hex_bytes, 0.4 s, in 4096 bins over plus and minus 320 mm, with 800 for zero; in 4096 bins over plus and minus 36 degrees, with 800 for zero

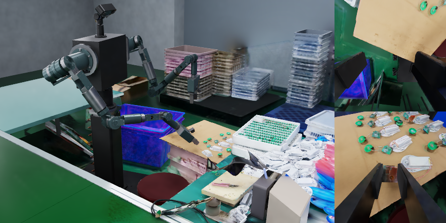R 171 889 1912, 71 67 22, 29 1 -96, 23. L 176 730 2233, 1 100 -2, -33 -2 -94, 80. Camera 801, 0 34 94, 100 0 0

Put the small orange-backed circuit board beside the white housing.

7C482686C800800800D7D800800800800800800000
